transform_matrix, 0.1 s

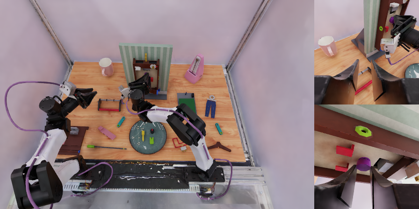R 456 -2 221, 100 -1 -1, 2 32 95, 25. L 331 252 256, 80 -60 4, -60 -80 0, 24. Camera -120 -49 917, 50 -1 -86, 1 -100 2
right matrix: 0.007 0.017 1.000 0.456 0.949 0.315 -0.012 -0.002 -0.316 0.949 -0.014 0.221; gripper: 0.025
left matrix: -0.034 -0.599 0.800 0.331 0.023 -0.801 -0.599 0.252 0.999 -0.002 0.040 0.256; gripper: 0.024

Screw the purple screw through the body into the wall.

right gripper: 0.000
left matrix: -0.034 -0.600 0.799 0.331 0.022 -0.800 -0.599 0.252 0.999 -0.003 0.041 0.256
